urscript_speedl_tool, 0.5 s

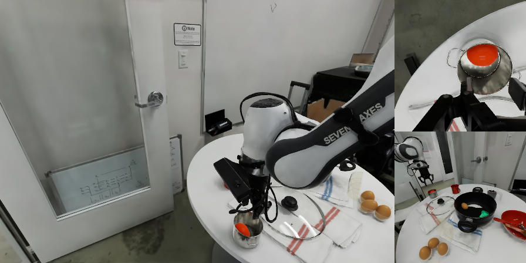R 167 478 406, 2 100 0, -32 1 95, 46. Camera 612, 1 46 89, 100 -1 0

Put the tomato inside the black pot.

speedl(in_tool([-0.007, 0.001, 0.108, 0.00, 0.00, -0.03]), a=5)
rq_move(116)
